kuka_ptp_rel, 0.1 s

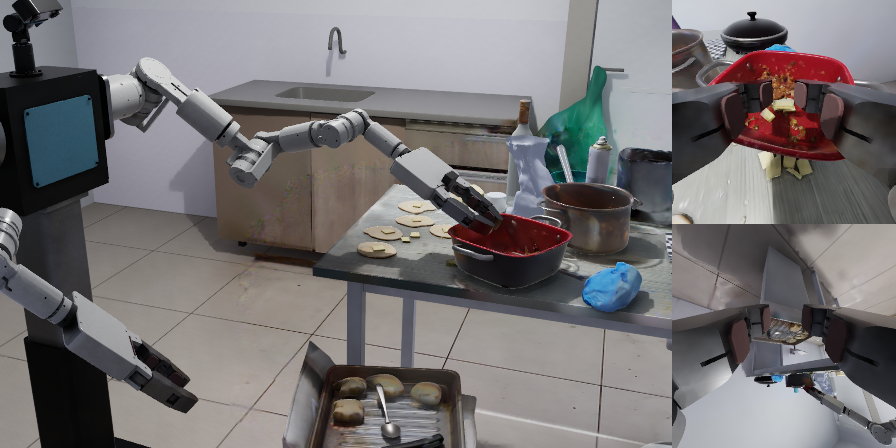R joints 119 -84 80 111 36 -99 -17, 554 -258 -64, 44 51 -74, -70 71 8, 58. L joints -137 -74 117 -70 -22 46 -11, 991 434 109, 86 -16 -48, -20 -98 -3, 37. Torso joints 342. Base. Head 20 57. Camera 1308 -1277 734, -37 86 -34, 92 39 0

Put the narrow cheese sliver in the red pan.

R: GRIP(55.5)
L: PTP_REL {A1 -2.33, A2 -2.93, A3 0.53, A4 7.47, A5 1.84, A6 -3.74, A7 -0.45}
L: GRIP(35.9)
